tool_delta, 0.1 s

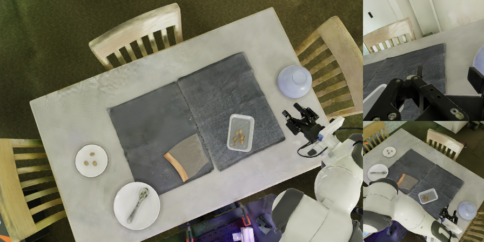R 437 1175 222, -59 22 77, 78 39 49, 71. Camera 1294, 0 99 14, 100 0 0

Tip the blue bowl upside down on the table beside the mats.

R499504501500500499499
